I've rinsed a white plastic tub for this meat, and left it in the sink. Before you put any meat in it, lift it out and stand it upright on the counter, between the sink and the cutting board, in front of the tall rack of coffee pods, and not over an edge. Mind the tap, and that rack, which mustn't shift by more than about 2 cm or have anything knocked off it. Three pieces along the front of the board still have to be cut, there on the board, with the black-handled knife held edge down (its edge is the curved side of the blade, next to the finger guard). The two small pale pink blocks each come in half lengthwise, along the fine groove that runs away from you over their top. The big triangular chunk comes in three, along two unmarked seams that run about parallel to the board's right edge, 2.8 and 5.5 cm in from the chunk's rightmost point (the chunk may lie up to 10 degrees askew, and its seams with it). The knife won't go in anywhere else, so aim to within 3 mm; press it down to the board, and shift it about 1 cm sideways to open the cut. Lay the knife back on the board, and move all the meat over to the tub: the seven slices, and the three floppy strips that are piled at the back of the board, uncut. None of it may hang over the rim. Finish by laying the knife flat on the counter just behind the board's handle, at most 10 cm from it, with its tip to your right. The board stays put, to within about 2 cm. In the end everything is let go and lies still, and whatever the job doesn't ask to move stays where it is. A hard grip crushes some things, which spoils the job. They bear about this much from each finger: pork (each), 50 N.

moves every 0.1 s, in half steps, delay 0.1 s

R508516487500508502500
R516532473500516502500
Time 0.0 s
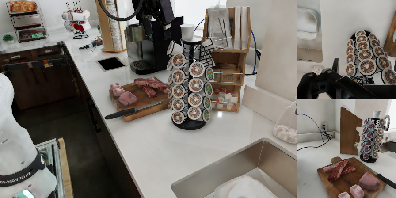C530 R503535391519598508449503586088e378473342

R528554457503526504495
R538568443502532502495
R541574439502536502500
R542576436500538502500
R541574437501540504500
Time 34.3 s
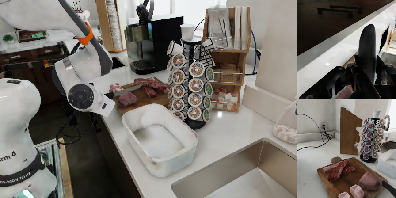C530 R430606443480551584480414547028e412474338

hold
hold
hold
hold
R500496502
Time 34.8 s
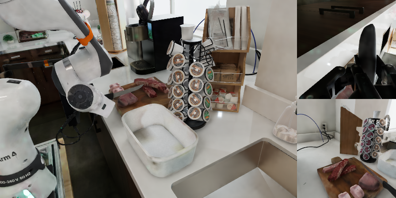C530 R431607443480552583480415548028e412474338

R500496502
R501498504503500504490
R501502504501502506490
R501502504501502506490
R501500504
R501500506
R501500506
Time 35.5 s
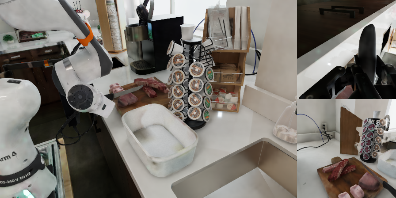C530 R431607443481552583480415548028e412474338

R501500506
R501502504
R502504502
R502504502
hold
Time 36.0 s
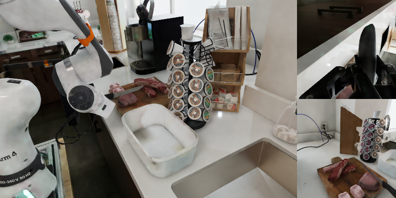C530 R431607443480551584483414548028e412474339

hold
hold
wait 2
R498502498
R498504498
R498508498
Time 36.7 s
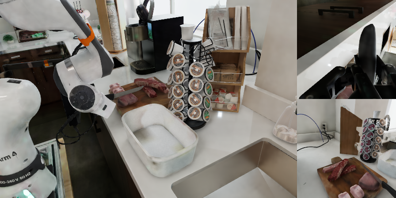C530 R431607444480551584483414548028e412474340

R498510498
R500514498
R500516498
R502516500
R502518500
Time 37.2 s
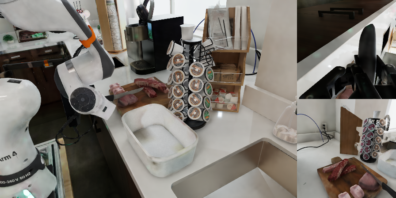C530 R430609443479550584484414548028e412474343

R502518500
R502520500
R502522498
R502524498
R501526496
